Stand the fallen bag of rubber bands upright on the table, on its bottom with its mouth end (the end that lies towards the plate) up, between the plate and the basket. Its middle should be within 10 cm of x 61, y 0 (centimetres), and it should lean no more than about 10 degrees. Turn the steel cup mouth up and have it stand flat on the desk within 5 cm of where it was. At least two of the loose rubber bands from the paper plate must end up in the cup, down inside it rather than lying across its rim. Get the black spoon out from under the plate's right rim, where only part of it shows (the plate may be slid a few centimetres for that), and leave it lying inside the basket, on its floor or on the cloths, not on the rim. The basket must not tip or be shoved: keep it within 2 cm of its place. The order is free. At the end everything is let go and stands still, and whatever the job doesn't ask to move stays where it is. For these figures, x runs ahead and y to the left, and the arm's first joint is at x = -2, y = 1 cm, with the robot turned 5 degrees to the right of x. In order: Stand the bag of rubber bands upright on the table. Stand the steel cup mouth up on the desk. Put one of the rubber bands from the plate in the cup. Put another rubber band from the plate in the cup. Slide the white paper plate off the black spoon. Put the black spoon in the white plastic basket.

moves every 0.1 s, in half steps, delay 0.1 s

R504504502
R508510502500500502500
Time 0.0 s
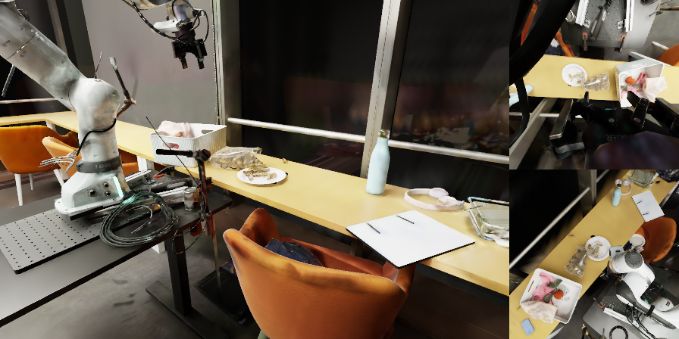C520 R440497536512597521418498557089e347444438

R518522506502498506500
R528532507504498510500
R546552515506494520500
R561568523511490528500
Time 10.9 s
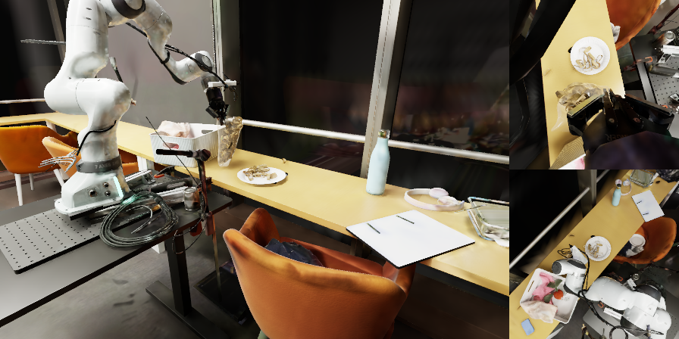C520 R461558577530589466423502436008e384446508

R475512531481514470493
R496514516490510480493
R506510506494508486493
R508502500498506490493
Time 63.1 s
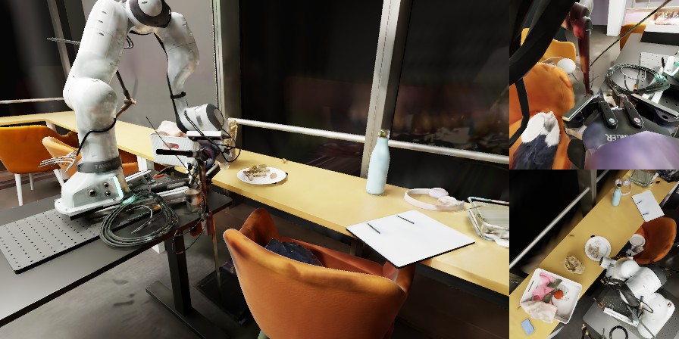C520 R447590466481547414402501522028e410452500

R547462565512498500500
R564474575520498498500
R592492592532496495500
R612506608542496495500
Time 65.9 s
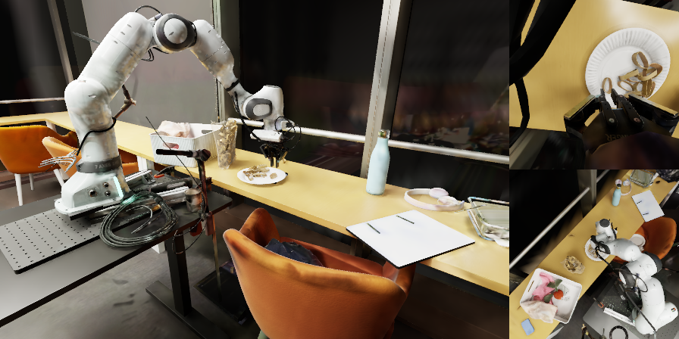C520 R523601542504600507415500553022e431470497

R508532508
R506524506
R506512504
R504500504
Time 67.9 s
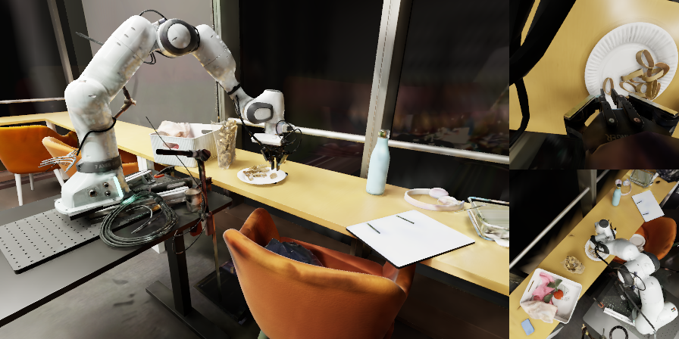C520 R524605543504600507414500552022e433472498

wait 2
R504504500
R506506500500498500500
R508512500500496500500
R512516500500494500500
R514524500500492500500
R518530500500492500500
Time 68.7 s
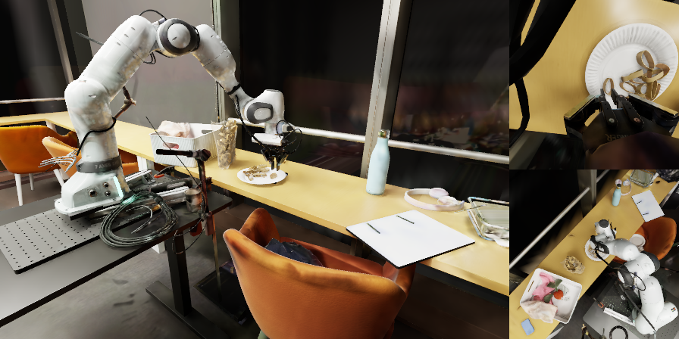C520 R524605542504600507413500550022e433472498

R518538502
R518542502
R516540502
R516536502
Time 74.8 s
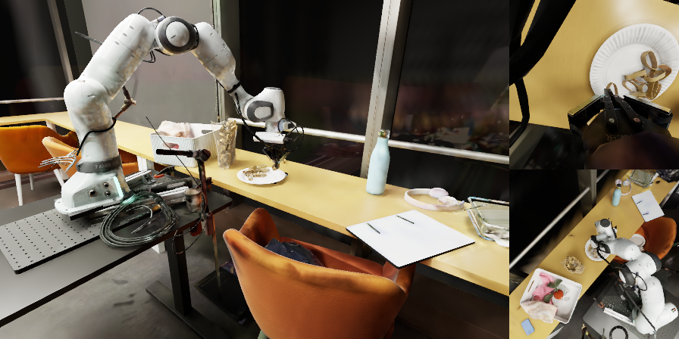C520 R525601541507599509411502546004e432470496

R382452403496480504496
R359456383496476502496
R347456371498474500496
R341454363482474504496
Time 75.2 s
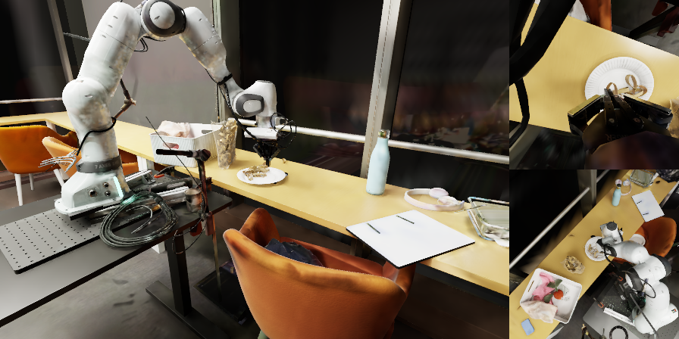C520 R512595529504600507407501538004e424458490

R339452362468474509496
R341448365446476513496
R341446369430482520496
R347446373418492522496
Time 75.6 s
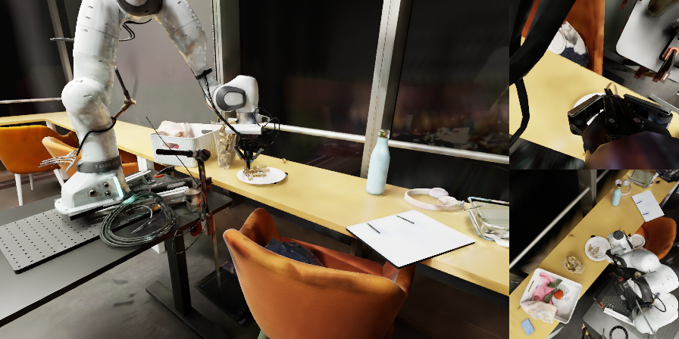C520 R491591507499599489403502523004e410447484

R355446375412500520496
R365456375412504518496
R375466375414506514496
R387482380424506512496
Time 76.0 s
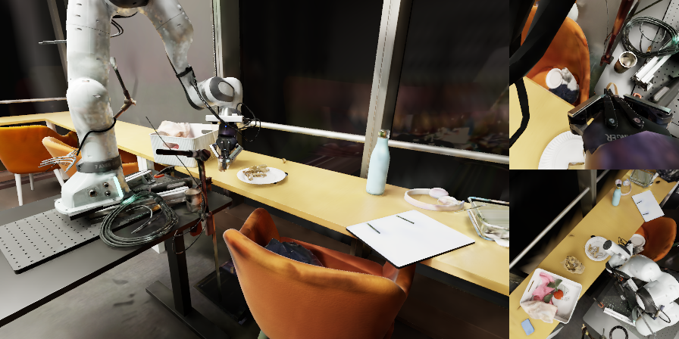C520 R468584488489584447402498518004e402442485

R399494386432506510496
R424504408450506505496
R444510427466506503496
R465508451480506498496
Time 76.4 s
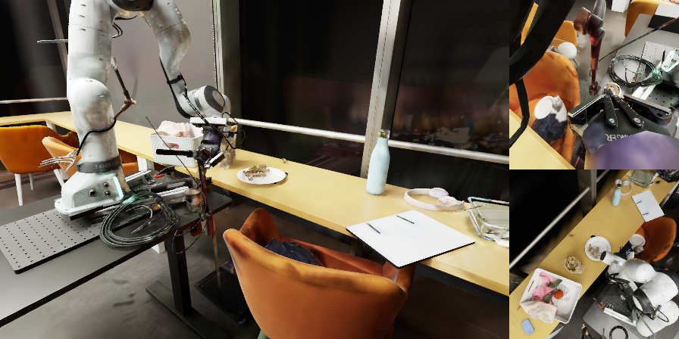C520 R452584472484563424402498519004e402443488

R479502464486504498496
R490496478492504496496
R496494486494504496496
R500494492494504494496
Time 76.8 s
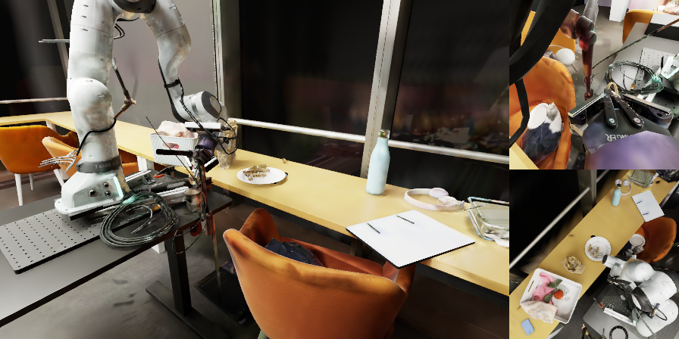C520 R447586466482559421402497520004e403444489

R502494494496504494496
R502494496496502494496
R504494498496502496496
R504494500496502496496
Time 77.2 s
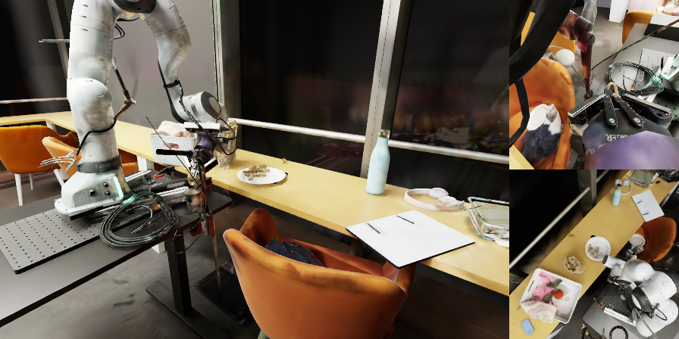C520 R447586465482558421402497520004e403444489

R504494500498504494496
R506494500498504494496
R504494500
R504494502
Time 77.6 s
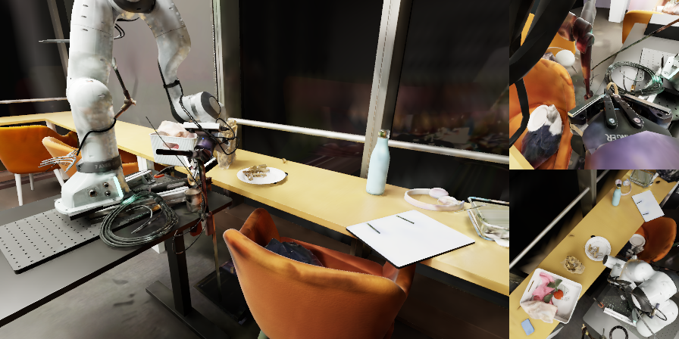C520 R447585465483558420402499521004e403444489

R504494502
R504496502
R502496502
R502496500
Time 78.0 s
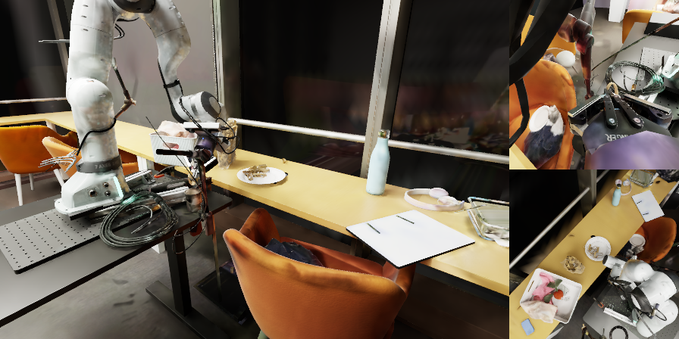C520 R447585465483558420402500521004e403444489

hold
hold
hold
hold
hold
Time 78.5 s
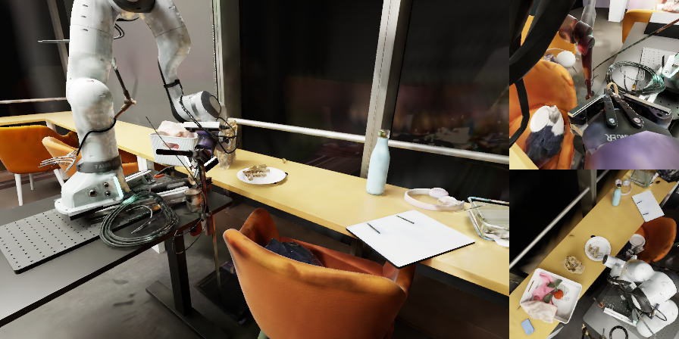C520 R447585465483558420402501521004e403444489

hold
R498504500
R498508500
R498514500
R498522498
R498530498
R498540498
R498544498
R500548500
R502546502
R504544502
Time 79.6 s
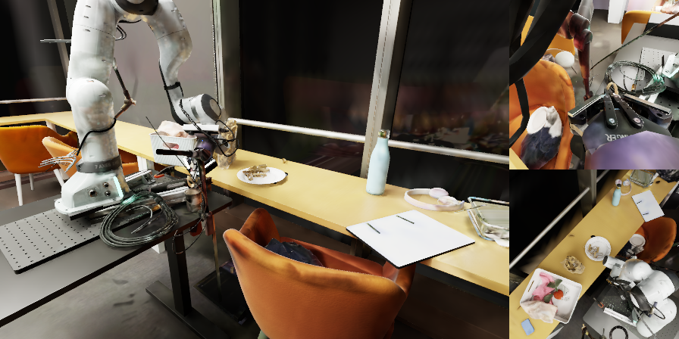C520 R446587464482557420402500522004e405445490

R504538502
R504534502
R506532502
R506530504
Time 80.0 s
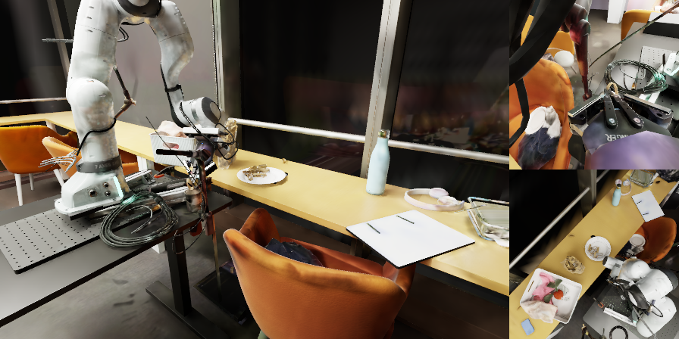C520 R446590464482557420402500522004e406446492

R506526504
R506526502
R506524502502498500522
R506524502502498500522
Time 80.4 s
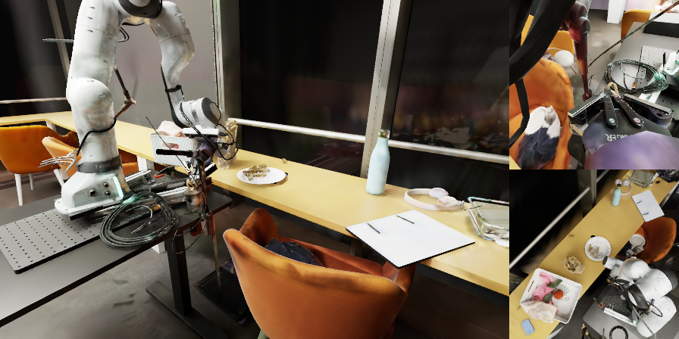C520 R446590465482557420402500522005e407447492

R506520502500498500520
R506516500500498498511
R504508500
hold
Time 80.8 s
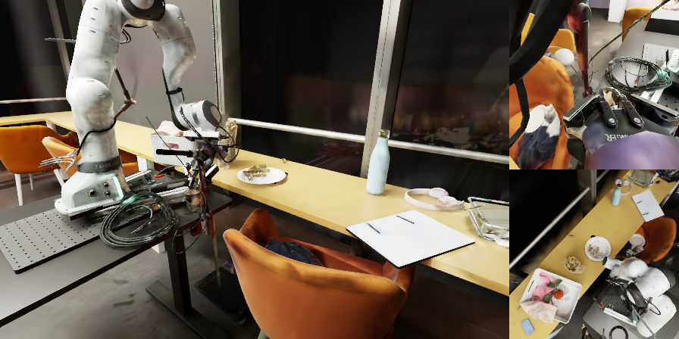C520 R446593465483557420402500521026e409448493

hold
R500496500
R500496500
R498496498
R498496498
R498496498
R498496500
R498496500
R498496500
R498496500
R498496498
R498498498
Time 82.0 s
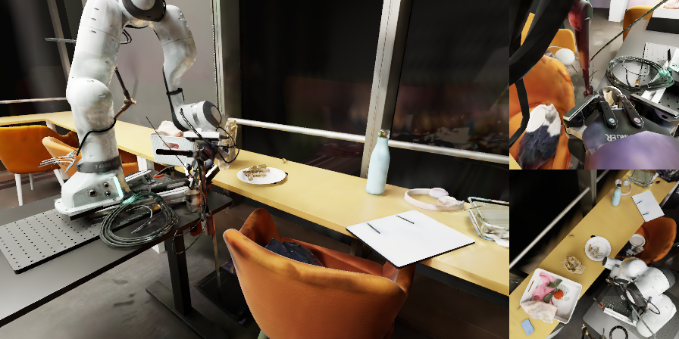C520 R447594465483557420402500521026e409448493

R496498498
R496498498
R496500498
hold
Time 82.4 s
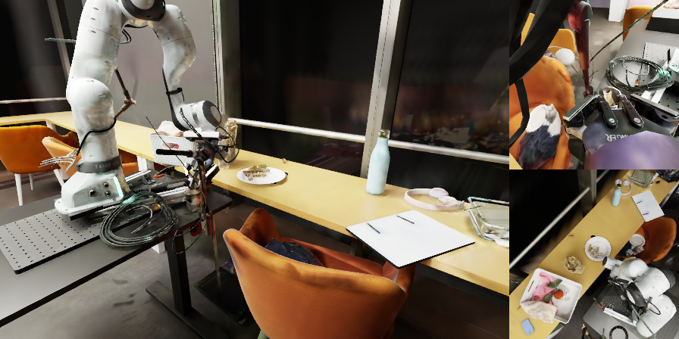C520 R447593465483557420402501521026e409448493

hold
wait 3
R502494504
R502490506
R504476514
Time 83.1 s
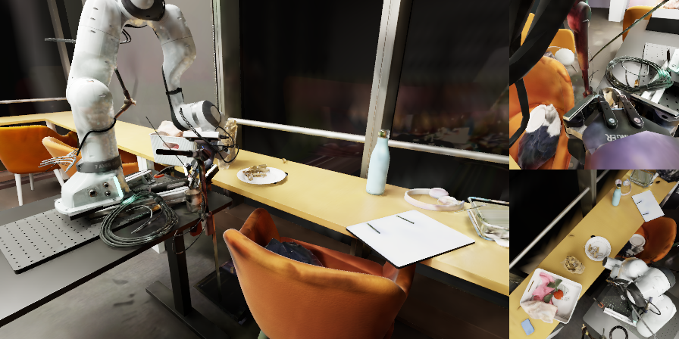C520 R446593465483557420402500521026e408448493

R504462522
R509448536500500502500
R513438548502500504500
R530442567512502502500
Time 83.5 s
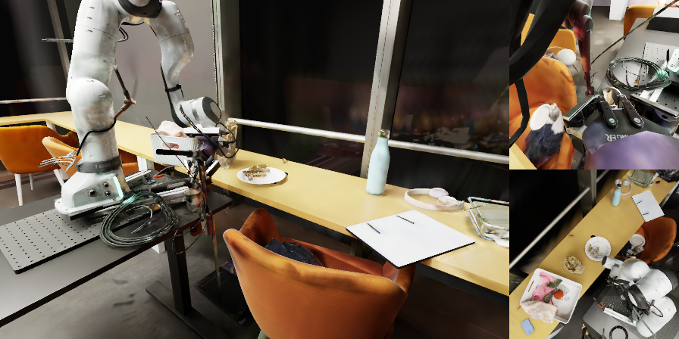C520 R448589467484558420402502521026e406446491

R544450581520502500500
R568462605536502497500
R587470622548502495500
R609484634562502491500
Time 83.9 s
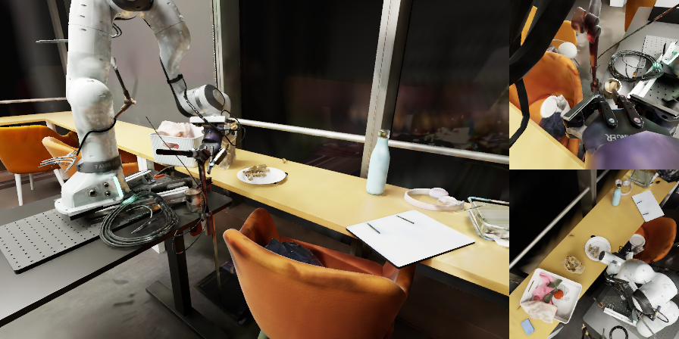C520 R456583479486568428403504522026e401443488

R623494635570502488500
R633506625574502488500
R641514617574502486500
R648524607572502488500
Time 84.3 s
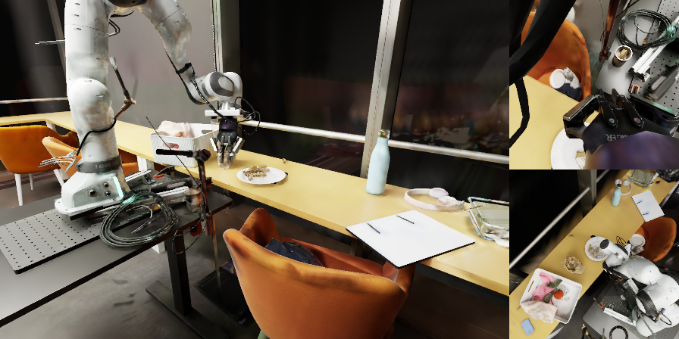C520 R474581498492590457403504525026e400442485

R654536601568502488500
R662548596556500493500
R666560594546500495500
R670568596528498499500
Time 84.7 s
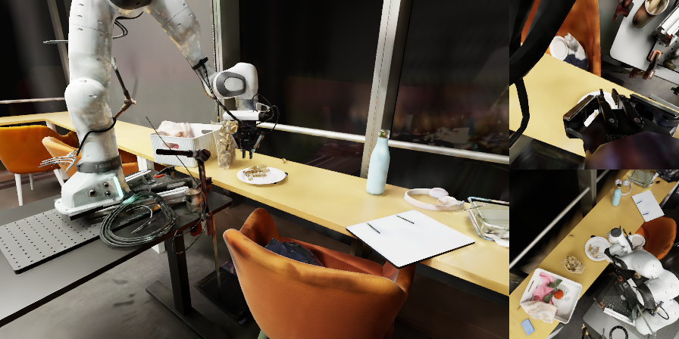C520 R495581511500600491404503529026e407445484

R674574600516496502500
R674576602508496504500
R670578604504494506500
R658574597502496508500
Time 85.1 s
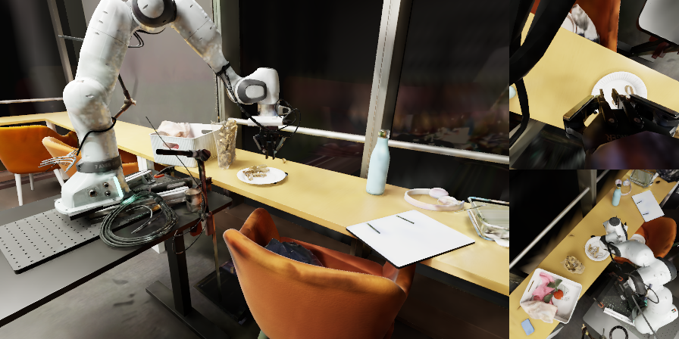C520 R519585522504600499405504530026e422456489

R646570589502496510500
R616564573502496510500
R591560564502496508500
R561554553502496508500
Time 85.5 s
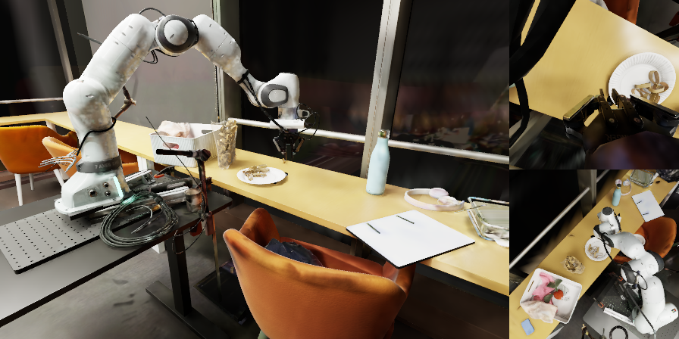C520 R539590530503600499404504529026e434472494

R541546545502498508500
R525540537502498508500
R513536532502498508500
R505534528502498508500
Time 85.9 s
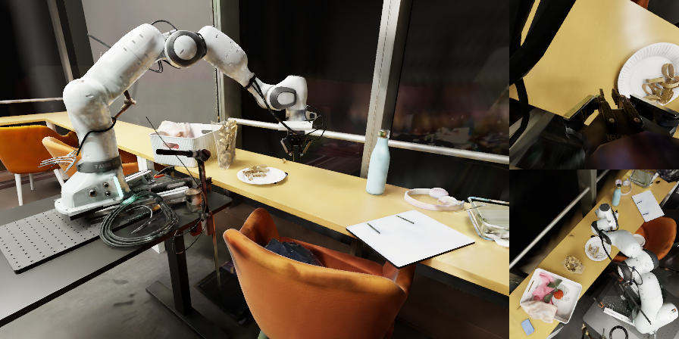C520 R546592534504600499404504529026e439482496

R499534526502498508500
R495534524502498508500
R490534522502498510500
R488534522502498510500
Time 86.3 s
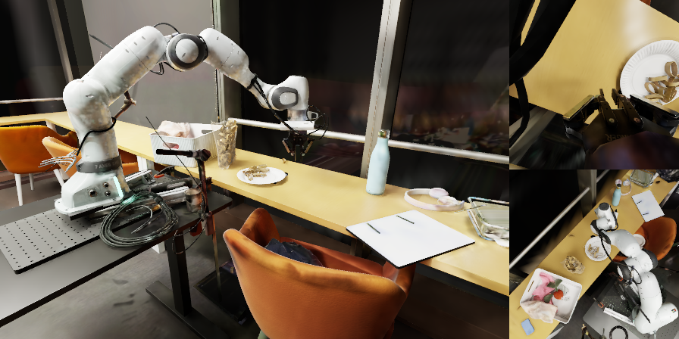C520 R548592534504600499404504529026e440484496

R488534522502498508500
R492530520502498506500
R496522516
R500508510
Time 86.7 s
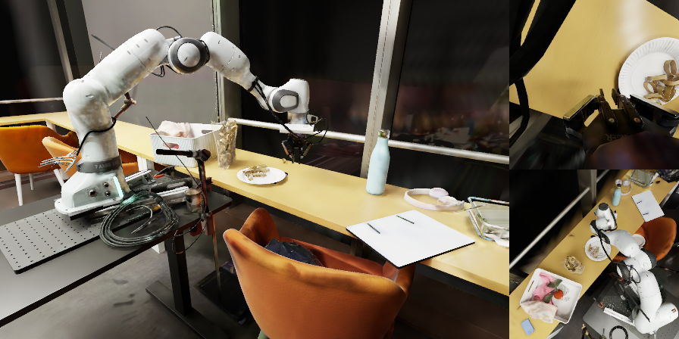C520 R546596536500600500404500529026e441487497

R502498506
R502494502
R500494498
R498496496
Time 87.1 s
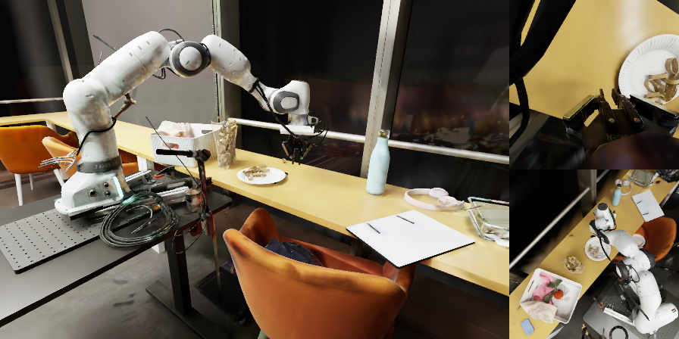C520 R547596538500600500404500528026e442489497

R496498494
R496500494
R496500494
R496500496
R496500498
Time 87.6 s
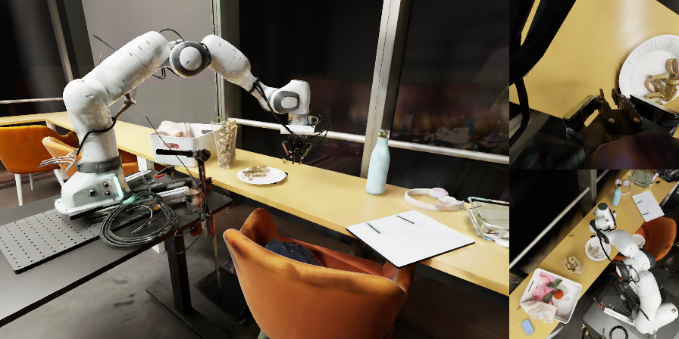C520 R547596537500600500404500528026e442489497

R494500498
R494500498
R496498498
R498496498
R498494500
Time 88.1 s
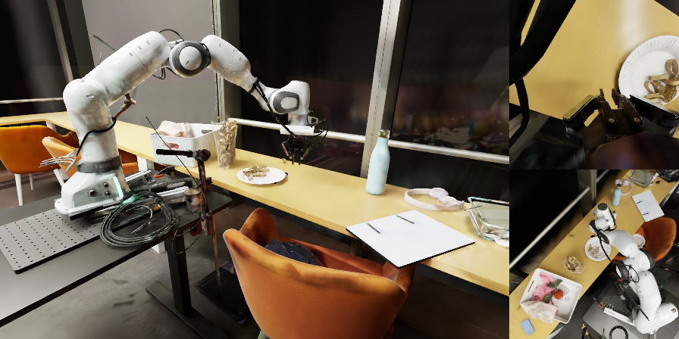C520 R547597537500600500404500528026e442489497

R498494500
R498496500
hold
hold
hold
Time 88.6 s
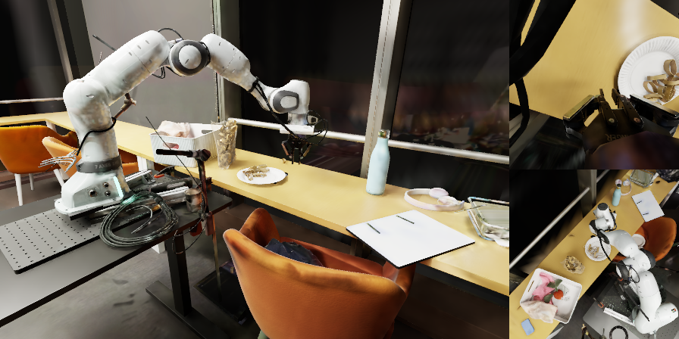C520 R546596537500600500404500528026e441488497

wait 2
R504500502
R502508502502504498500
R500514502502506498500
R492530500500516500494
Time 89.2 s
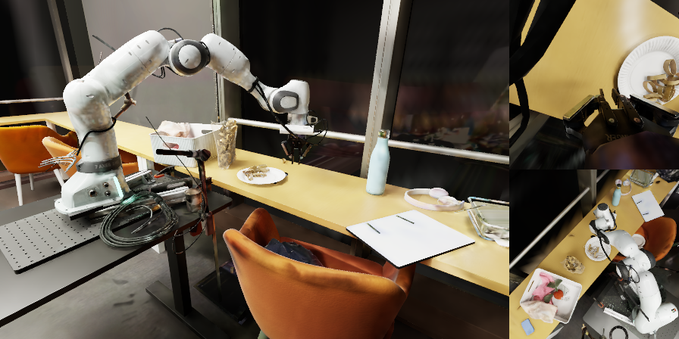C520 R546596537500600500404500528026e441488497

R488542500500524500494
R488558500498528500494
R490570502498528498500
R496574502498522498500
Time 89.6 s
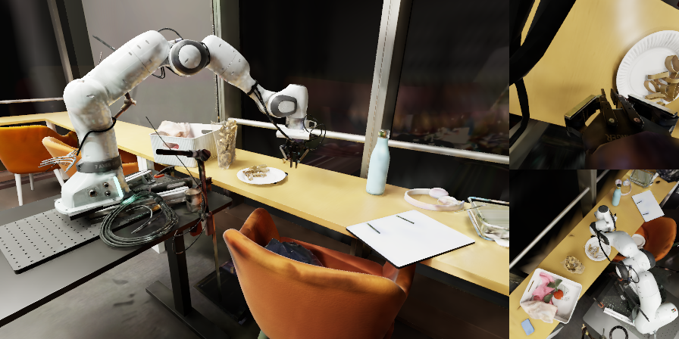C520 R544601537499600501407499536019e441488498

R502574504498516498500
R498556508500510498500
R492540514500508498500
R482524520500506498500
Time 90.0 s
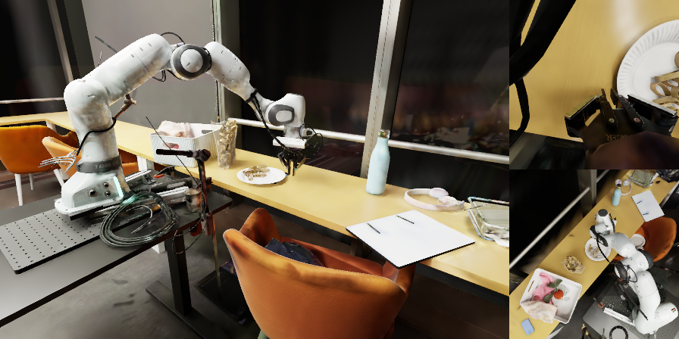C520 R541610537499600500409499541019e442491499

R475514525500506498500
R469508527
R463502525
R462498521
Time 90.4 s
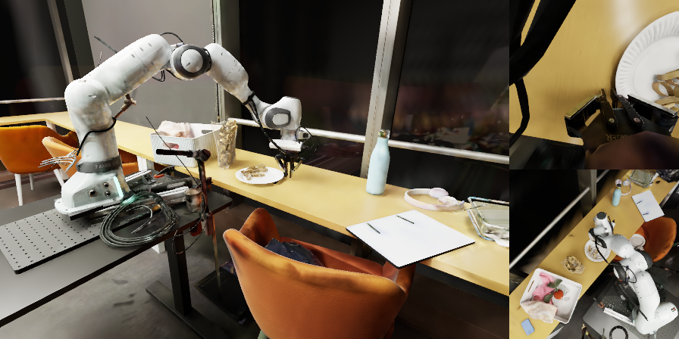C520 R538613540499600501409499542019e441490501

R464496517
R468496513
R474498509
R478498506
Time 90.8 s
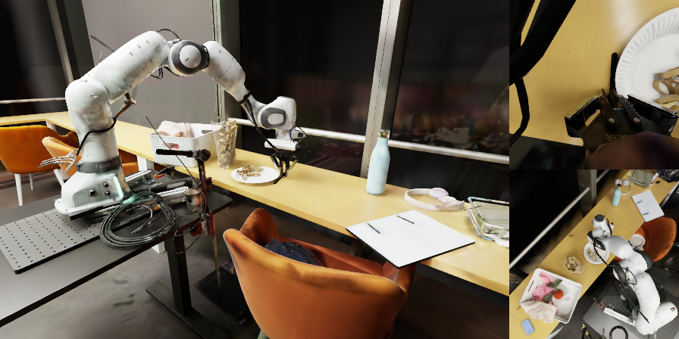C520 R533613543499600501409499542019e439487502

R484498506
R488498506
R492498506
R494498504
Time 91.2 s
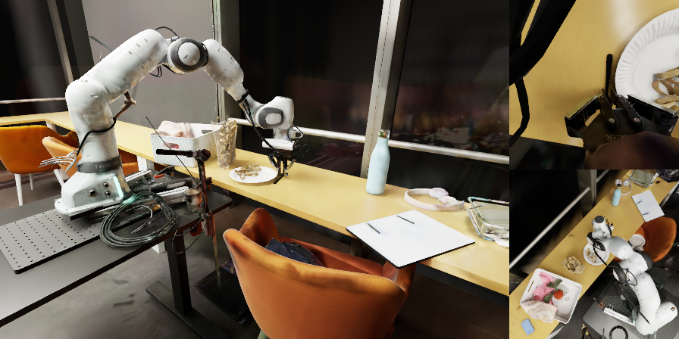C520 R531613543499600500409499542019e438486502

R498500504
R498500504
R500500504
R500500504
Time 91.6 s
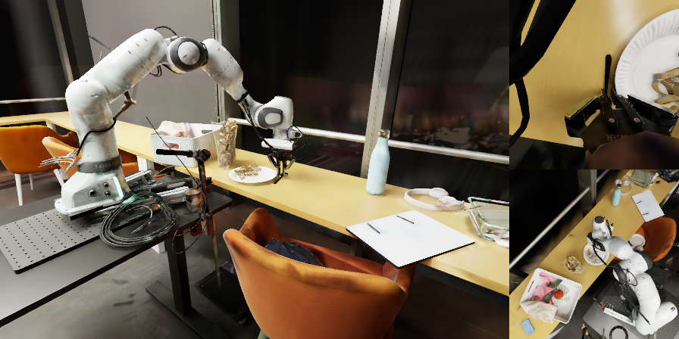C520 R531613543499600500409499542019e438485502

R500500504
hold
hold
hold
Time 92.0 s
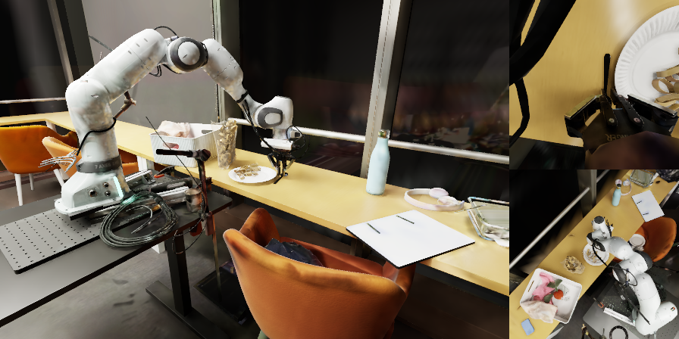C520 R531613544499600501410499544019e438485503

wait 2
R502500498
R502500496
R504500494498502500500
R504502492
R504502492
R504502492500502500500
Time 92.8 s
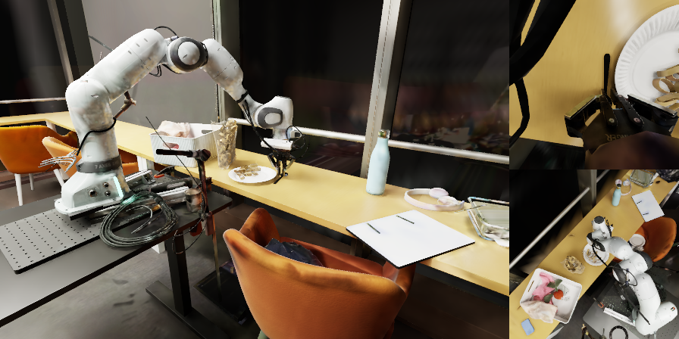C520 R531613544500600500411499545019e438485503

R504502494
R504502494
R504502494500502500500
R504502494
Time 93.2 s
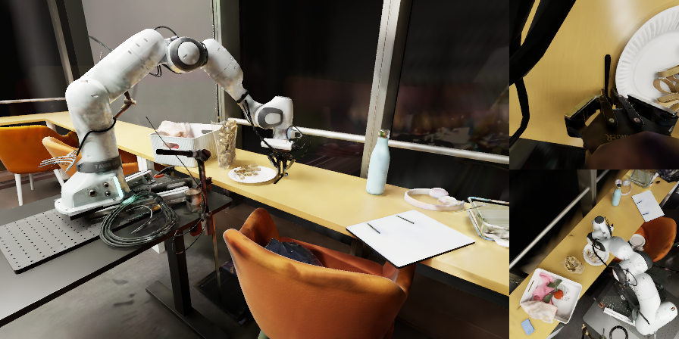C520 R531613543500600500411500545019e438485503

R504502496
R502502498
hold
hold
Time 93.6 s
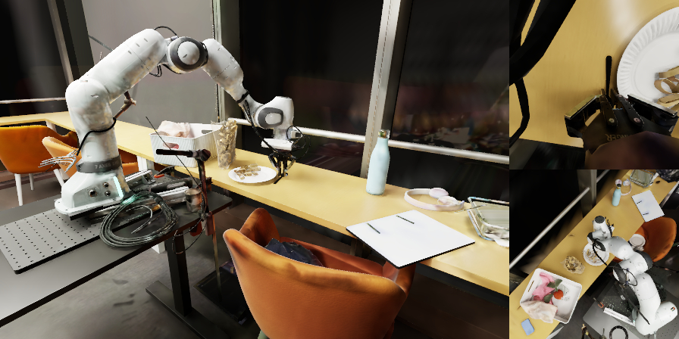C520 R531613542500600500411500546019e438485502

R500504502
R500506502
R500510502
R500512502
R500514502
R502516502
R502516502
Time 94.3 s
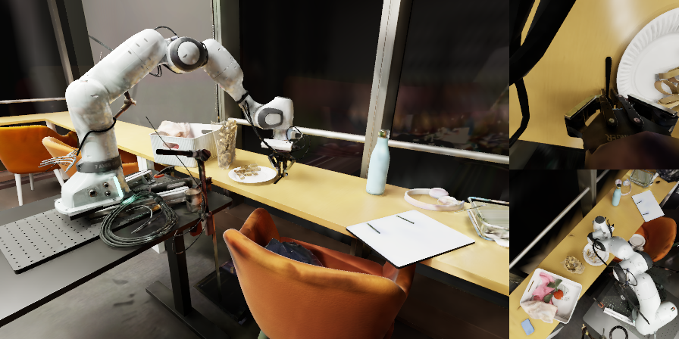C520 R531613542499600500411500546019e438485502

R500514502
R500512502
R500512502
R500510504
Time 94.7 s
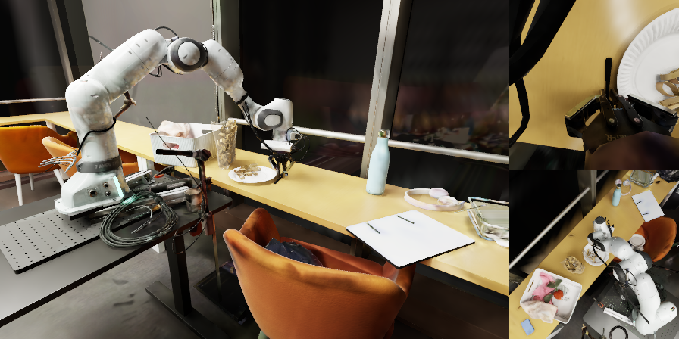C520 R531614542500600500411500546019e438486502

R500510504
R502508504
R502508504
R502506504
R502506504
R502506504
R502506504
